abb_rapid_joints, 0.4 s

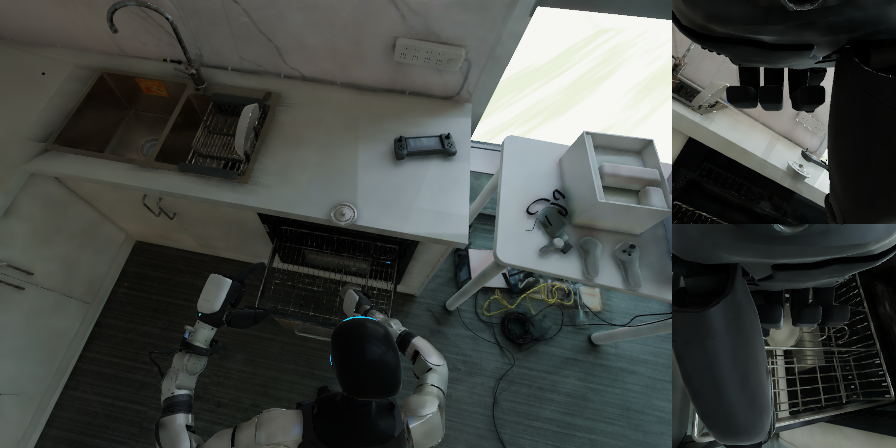R joints -64 -41 62 25 -80 -11 30, 314 -95 -229, 22 -52 -82, -36 -83 43, 96, tips -7 -53 198, -6 -169 207, 2 -81 117, 27 -85 123, 49 -87 125. L joints 1 67 15 6 -18 -44 2, 310 204 138, 37 -85 -37, -82 -11 -56, 105, tips -30 -38 209, -28 -161 211, -24 -74 121, -47 -80 116, -69 -87 113. Camera 65 21 996, 43 0 -90, -4 -100 -1
T_ROB_R: MoveAbsJ [-64.4,-41.4,61.6,24.6,-79.8,-11.2,30.3], vmax, fine, tool0;
T_ROB_R: g_MoveTo 96.3;
T_ROB_R: Set_thumb [-7.0,-52.9,198.5];
T_ROB_R: Set_index [-6.0,-169.0,206.8];
T_ROB_R: Set_middle [1.9,-81.3,116.9];
T_ROB_R: Set_ring [27.1,-85.2,123.4];
T_ROB_R: Set_little [48.5,-86.9,125.2];
T_ROB_L: MoveAbsJ [0.9,67.1,15.2,6.2,-18.4,-43.9,2.1], vmax, fine, tool0;
T_ROB_L: g_MoveTo 105.0;
T_ROB_L: Set_thumb [-30.3,-38.0,209.2];
T_ROB_L: Set_index [-28.2,-160.9,210.9];
T_ROB_L: Set_middle [-24.1,-73.8,121.0];
T_ROB_L: Set_ring [-47.5,-79.6,116.2];
T_ROB_L: Set_little [-69.1,-87.2,112.6];

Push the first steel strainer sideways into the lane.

T_ROB_R: MoveAbsJ [-64.4,-39.0,62.3,31.2,-81.4,-10.2,25.7], vmax, fine, tool0;
T_ROB_R: g_MoveTo 103.7;
T_ROB_R: Set_thumb [-7.1,-53.7,198.6];
T_ROB_R: Set_index [-6.0,-168.4,206.9];
